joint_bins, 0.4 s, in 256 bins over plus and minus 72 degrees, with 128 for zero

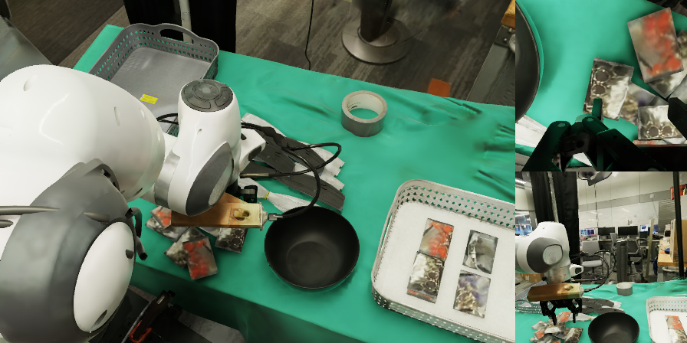R joints 8 -8 10 -159 6 152 -22, 367 113 78, 1 1 -100, -56 83 0, 62. Camera 10 -227 961, 45 32 -83, 58 -82 0

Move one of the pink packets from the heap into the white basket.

126 140 127 133 131 135 134 196
